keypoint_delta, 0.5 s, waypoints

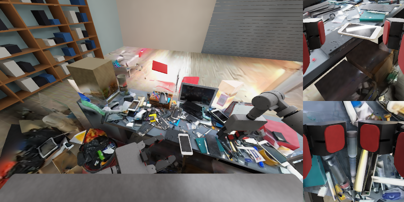R 567 748 406, 1 100 7, 100 -1 -7, 2. L 85 626 282, 82 33 47, 43 21 -88, 106. Base. Camera 756, 0 66 75, 100 0 0

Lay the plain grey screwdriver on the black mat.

R499492507506500500497500501 L500500500500502501499501501 B500500500
